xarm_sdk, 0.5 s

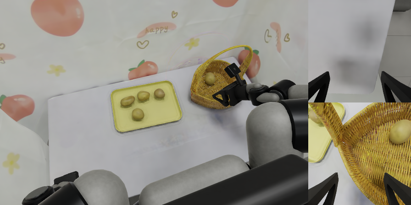R 323 -314 127, 56 32 -76, 29 -94 -18, 64. L 152 314 68, 0 0 -100, -100 0 0, 70. Camera 23 76 822, 44 -16 -88, -33 -94 0
right.set_servo_cartesian([322.6, -314.2, 126.8, -167.0, -38.5, 8.9])
right.set_gripper_position(600)
left.set_servo_cartesian([152.3, 313.7, 68.4, 179.7, 0.0, -89.8])
left.set_gripper_position(657)

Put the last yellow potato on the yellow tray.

right.set_servo_cartesian([402.5, -348.8, 102.7, -176.8, -30.8, 6.7])
right.set_gripper_position(614)
left.set_servo_cartesian([152.4, 313.7, 68.4, 179.7, 0.0, -89.8])
